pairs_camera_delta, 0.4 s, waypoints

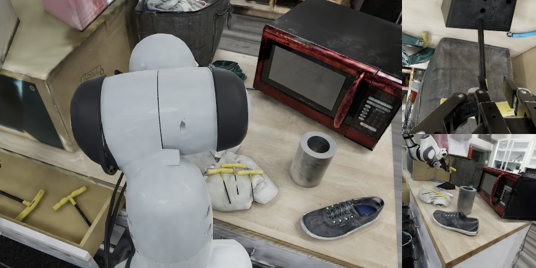R -97 -170 1039, -7 -14 99, -100 8 -6, 27. Camera 854, -1 -66 -76

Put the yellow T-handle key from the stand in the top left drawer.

position x=+5 y=-7 z=+38 rotation rx=+0.2 ry=+0.1 rz=+0.3 grip=+1
